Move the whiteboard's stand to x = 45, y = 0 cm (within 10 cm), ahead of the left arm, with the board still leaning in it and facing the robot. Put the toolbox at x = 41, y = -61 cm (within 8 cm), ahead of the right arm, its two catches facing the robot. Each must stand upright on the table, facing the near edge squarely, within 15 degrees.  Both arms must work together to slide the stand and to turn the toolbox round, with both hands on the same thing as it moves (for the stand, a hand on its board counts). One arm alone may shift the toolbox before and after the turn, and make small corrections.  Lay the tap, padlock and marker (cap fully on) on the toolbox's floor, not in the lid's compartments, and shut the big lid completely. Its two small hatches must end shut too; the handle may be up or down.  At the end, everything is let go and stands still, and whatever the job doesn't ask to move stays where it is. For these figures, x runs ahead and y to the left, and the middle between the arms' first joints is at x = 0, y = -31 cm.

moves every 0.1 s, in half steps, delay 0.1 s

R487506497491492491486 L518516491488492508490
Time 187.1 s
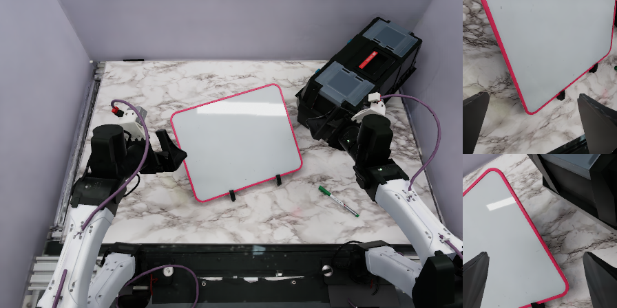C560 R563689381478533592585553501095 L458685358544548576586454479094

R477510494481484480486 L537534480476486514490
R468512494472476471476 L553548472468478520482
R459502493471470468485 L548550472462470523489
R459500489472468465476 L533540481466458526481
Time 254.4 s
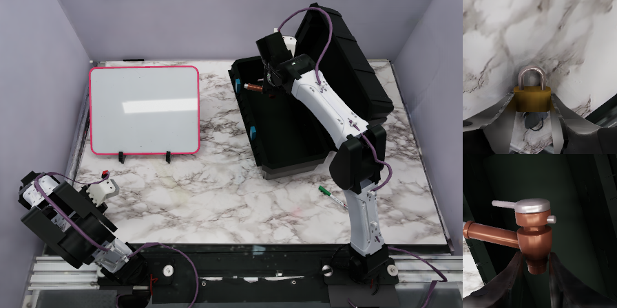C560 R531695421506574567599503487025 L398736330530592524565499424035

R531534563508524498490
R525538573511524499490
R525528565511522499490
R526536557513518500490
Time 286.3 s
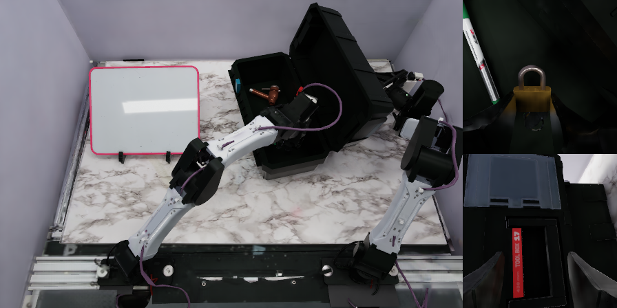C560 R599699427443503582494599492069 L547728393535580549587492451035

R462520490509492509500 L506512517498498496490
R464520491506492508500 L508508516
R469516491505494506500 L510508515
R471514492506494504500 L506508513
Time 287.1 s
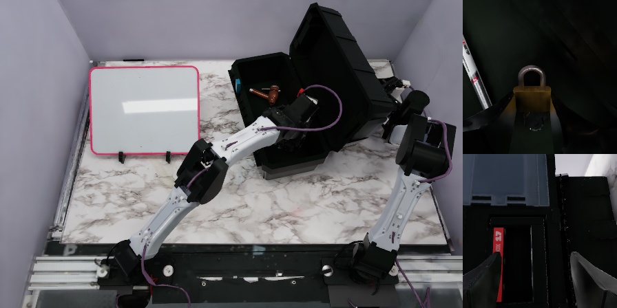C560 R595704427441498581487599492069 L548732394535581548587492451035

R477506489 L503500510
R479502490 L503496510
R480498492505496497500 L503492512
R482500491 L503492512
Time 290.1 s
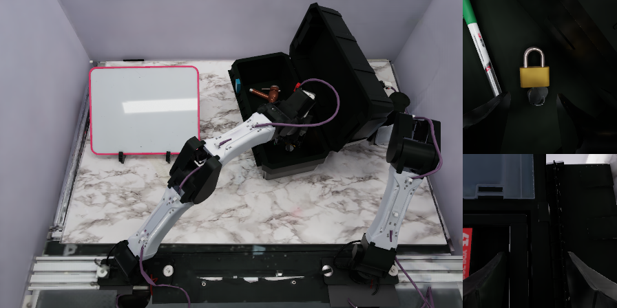C560 R583705428439497579487599494043 L545716393539576552587489451050

R493492504498500501460 L477384471521496492500
R493492504498500501460 L475392472519496493500
R493492504498500501460 L473398473519496493500
R495492503 L469392473521496492500
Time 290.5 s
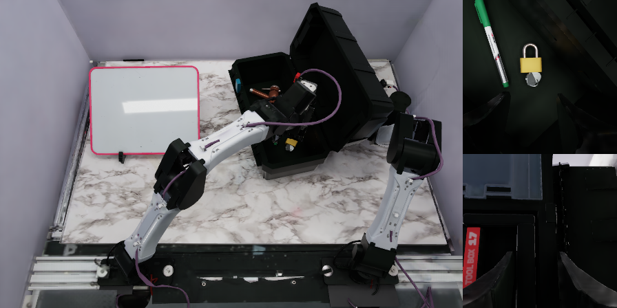C560 R583705428439497580487599494043 L543703389542571557586489451050

R495494503 L466386472522496489500
R495494503 L466386472522496489500
R495494503 L451400468527506487491
R495494503 L435416463531516485491
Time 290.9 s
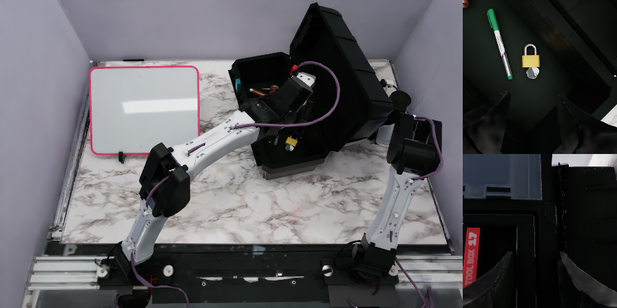C560 R583705429440498580487599494043 L540690386545564563586488450048

R496494500 L435440467528518489493
R496494500 L436448474531528482489
R497494499 L436456483535536476489
R497494499 L445480487528530484492
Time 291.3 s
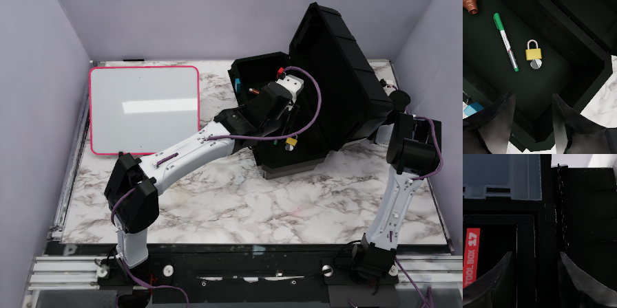C560 R583705429440498580487599493043 L530686379555555563579489440032

R499494498 L444478485529536481489
R499494498 L453468481535542476489
R499494498 L459482476529536481492
R499494498 L453478476530536483489
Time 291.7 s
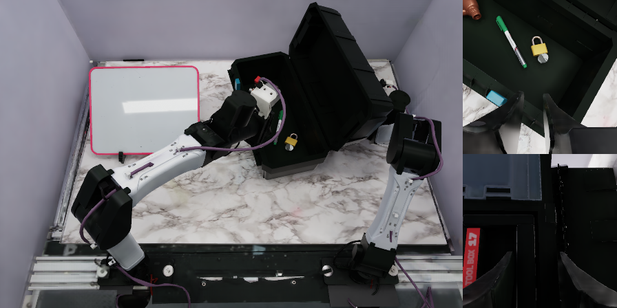C560 R583705429440498580487599493043 L518689377566546559570489429021

R499494498 L463468480531536481490
R499494498 L457482472530538483492
R499494498 L466486477523528489500
R499494498 L475482477522526489489
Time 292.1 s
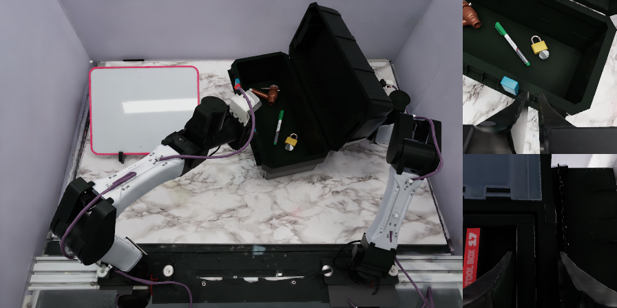C560 R583705429440498580487599493043 L512687376576535554560491421011

R500494500 L484484477520524490489
R500494500 L477494476518522491495
R500494500 L472496480514520493500
R500494500 L477494480514518493500
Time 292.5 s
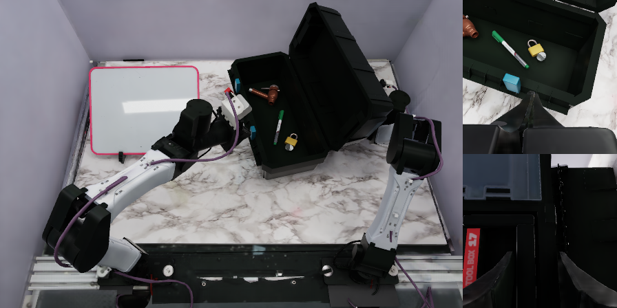C560 R583705429440498580487599492043 L509686374583528549552494415000

R500494500 L479494479514518493500
R499494498 L480498477513516494500
R499494498 L480498477513516496500
R499494498 L484498481512512497500
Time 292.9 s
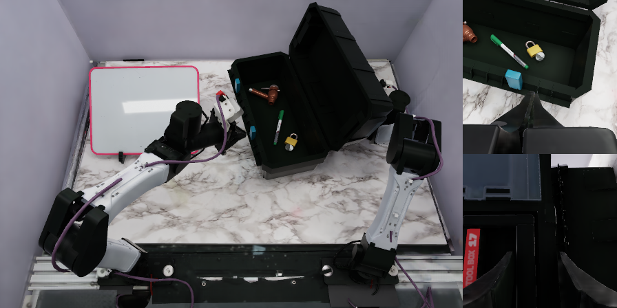C560 R583705429440498580486599492043 L507686373586524545547495412000

R499494498 L489496483510510497500
R499494498 L492498484506508499500
R500494500 L493502486504506500500
R500494500 L491504487
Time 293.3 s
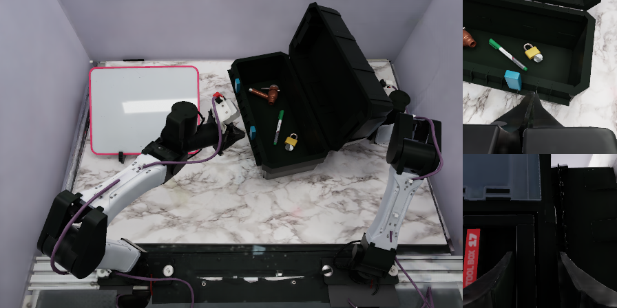C560 R583705429440498580486599492043 L507685373587523543545496411000

R500496500 L490504489
R499496498 L491502491
R499496498 L495500494
R500496500
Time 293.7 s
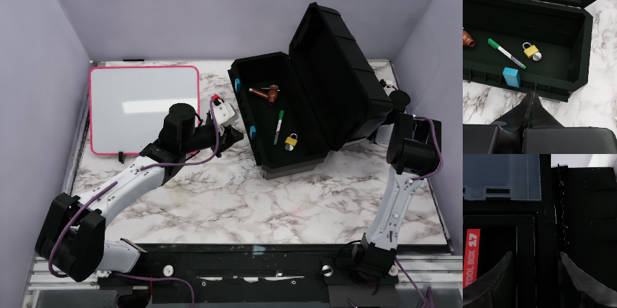C560 R583705429440498580486599492043 L506685371588522542544498410000

R499496498
R500496500 L500504500
R500496500
R500496500
R500496500
R499492498505500496490
R497490499505500491490
R495480498506500481490
R492472497510500471490
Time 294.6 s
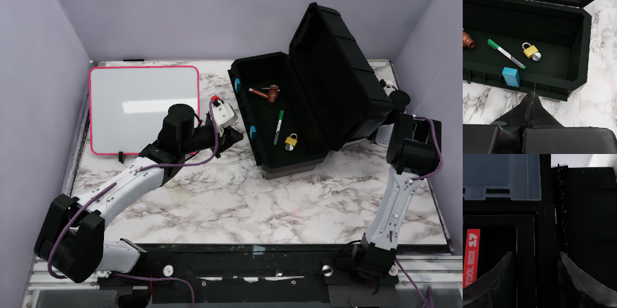C560 R583705429440498580487599492043 L505685371588522542544498410000

R487462497513500458490
R484456495515500448490
R479454494516500443490
R479454494517498440490
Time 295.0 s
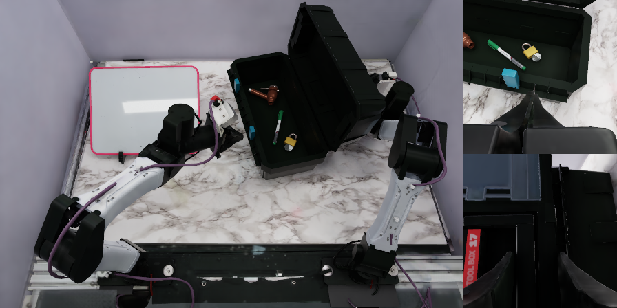C560 R581699428441506580507600497043 L505685371588522542544498410000

R478458495517498438490
R476460496517498438490
R473462495517496436490
R471464494517496436490
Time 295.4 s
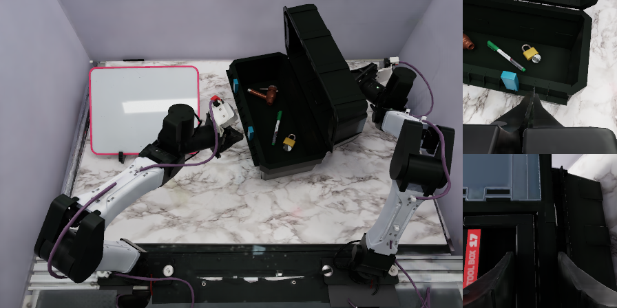C560 R577693427444517581533594503043 L505685371588522542544498410000

R469468495517496436490
R468472494516496437490
R465478493516496437490
R464482491516496437490
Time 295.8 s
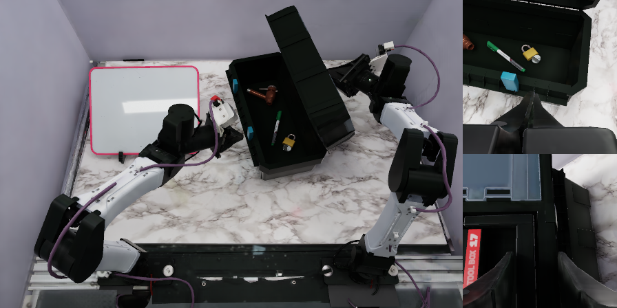C560 R572688426450526582558581509043 L505685371588522542544498410000

R464486491515494435490
R462490490513494436490
R462496490513494436490
R462500490513494436490
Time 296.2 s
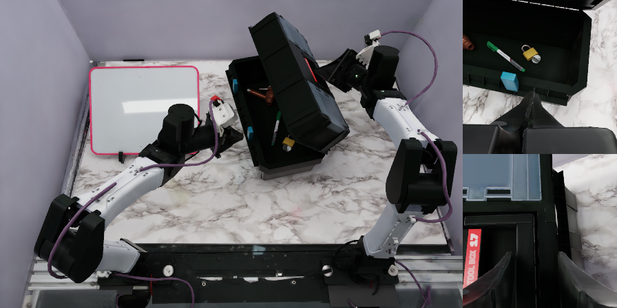C560 R565684425458533584578561514043 L505685371588522542544498410000

R462504490511494437490
R462508490511494437490
R462514490511494437490
R462518490509494436490
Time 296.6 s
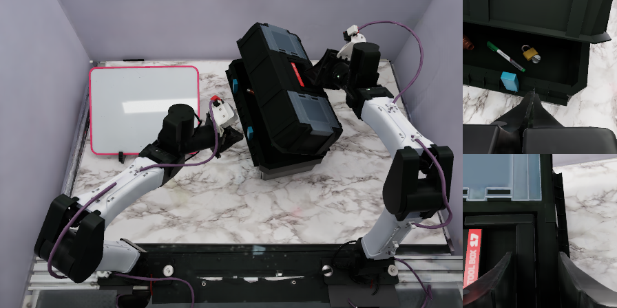C560 R558682423468538587592536518043 L505685371588522542544498410000

R463522489509494436490 L511512508501500497500
R463526489509494436490 L521524516
R471528492506494444490 L528532522502500495500
R480528492503494452490 L528532522499500494500
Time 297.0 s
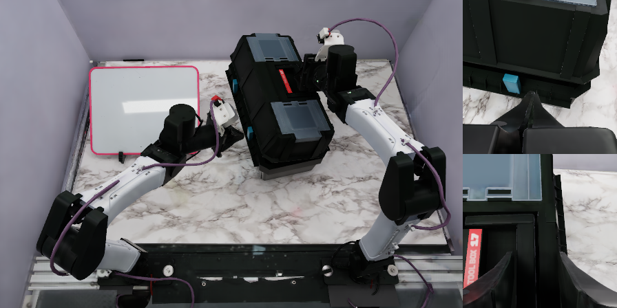C560 R551683421478539589598509520043 L507688374588522543544499410000

R489526496503496461490 L528520515500502491500
R501524502501496470490 L524502508503502492500
R507522505499496476490 L521498506503502492500
R511520508499498480490 L520500504501502493500
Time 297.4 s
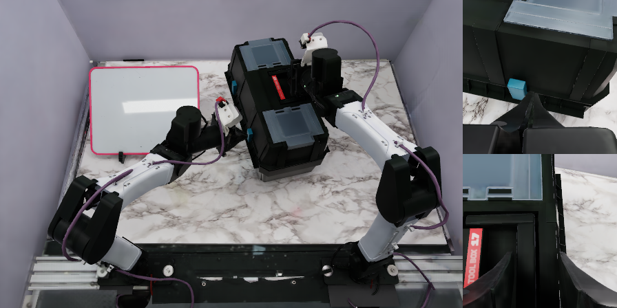C560 R547683419481541589598498522043 L509691376588520543545498410000

R512520510500498482490 L520506504501502493500
R512520510500498482490 L520512504
R512520510500498482490 L520512504
R512520510500498482490 L519508502
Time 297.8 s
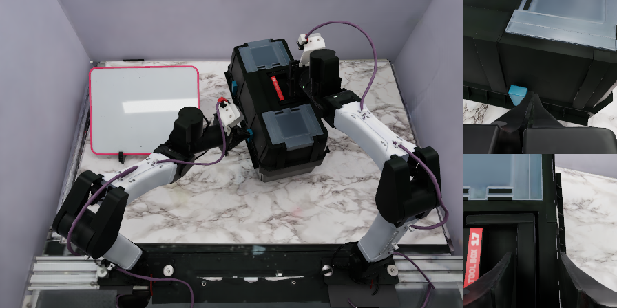C560 R547684419482541589598496522043 L511693378588518543544498410000

R512520512500498482490 L515504499
R512520512501498484490 L513500498
R512520512501498484490 L510496497
R512520512501498484490 L507498496
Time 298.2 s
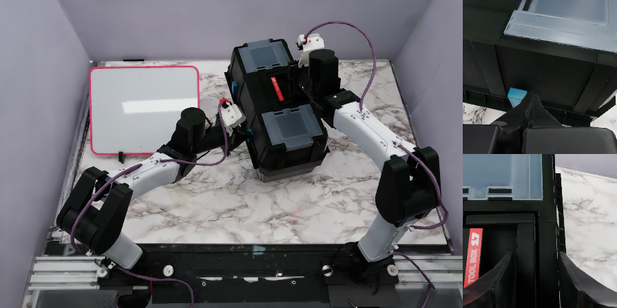C560 R547684419482541589597495522043 L512694378588517543544498410000

R512520512501498484490 L507498496
R512518512500498487490 L507500496
R512518512499498489490 L507500496
R510518511499498489490 L505500497
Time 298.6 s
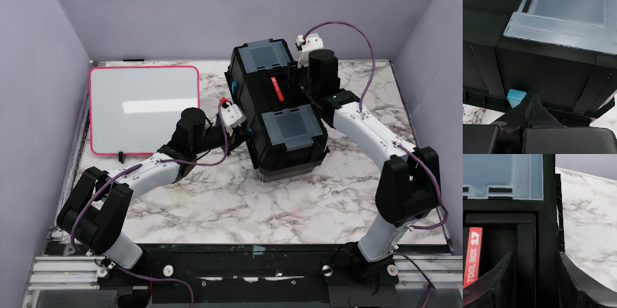C560 R547684419482541589597493523043 L512694378589517543544497410000

R510518511500500491490 L504498498
R509516509498500492490 L501496502
R510516506 L501496502
R507516501 L501496502
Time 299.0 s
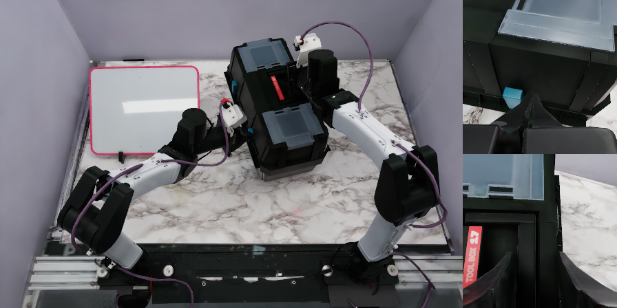C560 R547684420481540590596489525043 L513694377589517543544497410000

R506516499495502498490 L501496502
R505516497493504499490 L501496502
R505516497494504501490 L501496502
R505516497494504501490 L501496502
R505516497494504501490 L501496502
R505514497494502501490
R505514497494502501490 L501496502
R505514497494502501490
R505514497494502501490 L501496502
R505514497494502501490 L501496502
R505514497494502501490
R505514497494504501490 L501496502
R505514497494502501490
R505514497494502501490
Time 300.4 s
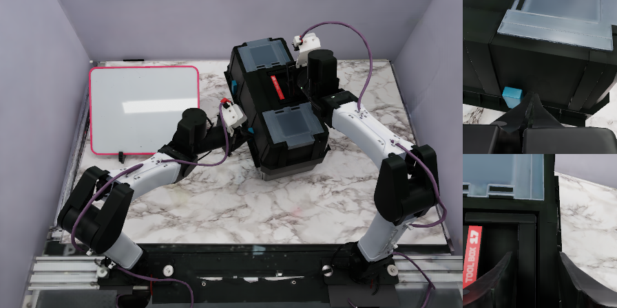C560 R547684420481539590596488525043 L513693378589517543544497410000

R505514497494504501490
R505514497494502501490
R505514497494502501490
R505506497494502501505 L513500505
R505498497494502501500 L525500510
R505498497494502501500 L532500511
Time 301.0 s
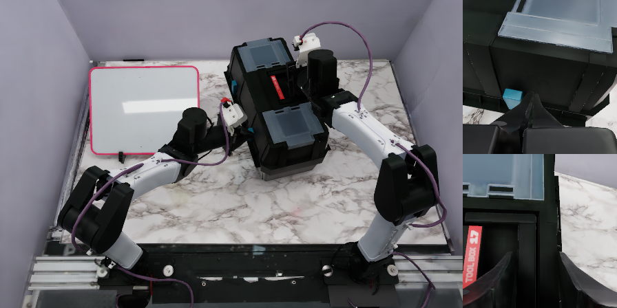C560 R547684421481540590596488525043 L514693378589517543544497410000

R505498497494504501500 L531502509
R506500499490500512500 L528502506
R507502501485494523500 L529500504496496497500
R509502505486488525500 L541498502496494495500
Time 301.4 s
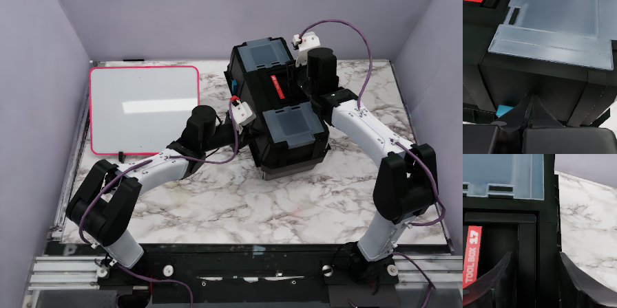C560 R547684422479541589596490527043 L519694380589517543544497410000

R510502502486480522500 L555496498496492495500
R507504501488474517500 L569494500495490494500
R504504500490466512500 L578492500494488492500
R497504495490460512500 L578492495493486490500
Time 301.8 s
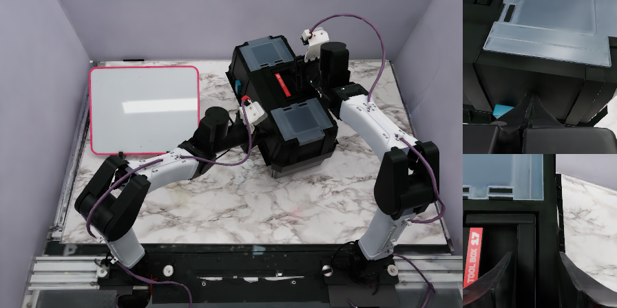C560 R552684425471541587594494534043 L528694380587518546547495412000

R488504486490454512500 L576492492493486490500
R479504475487450511500 L568490489492484488500
R470504466487446511500 L564488489494484487500
R460504455487444511500 L556486488494482487500
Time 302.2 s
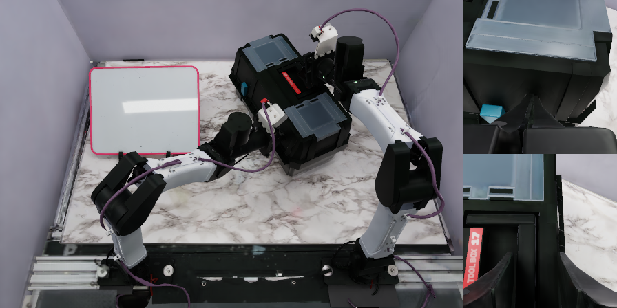C560 R556684429459540582588493548043 L540695377585517550552491415000

R453504445487440511500 L554486487494482487500
R446504435486436512500 L550486489494482487500
R440504427483434511500 L547486488494482487500
R431504418482430513500 L543488488490480485500
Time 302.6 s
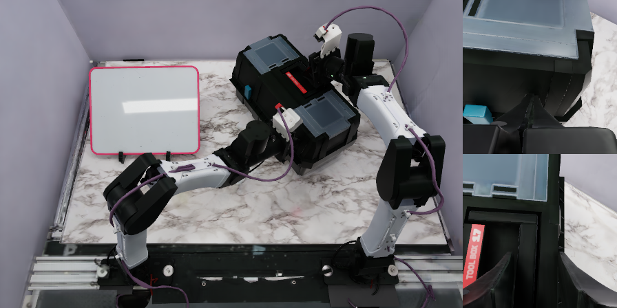C560 R558684429449540576580491559044 L548695374582517554556487418000

R425504410480428514500 L539488490487478482500
R421504403479426517500 L536488491485476478500
R418504397479426517500 L535488494482476478500
R418504393478424518500 L532488498481476476500
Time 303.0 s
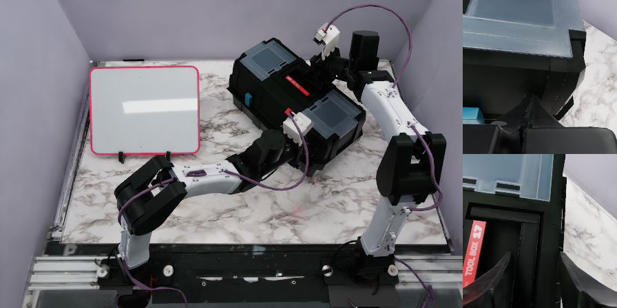C560 R556684426437541566568488573044 L555695370579515560562478424000

R418502389476426519500 L530488501481476474500
R420502388472426520500 L527488505482476473500
R423504384469426519500 L524490508482474473500
R425504383468428520500 L524488513482474473500
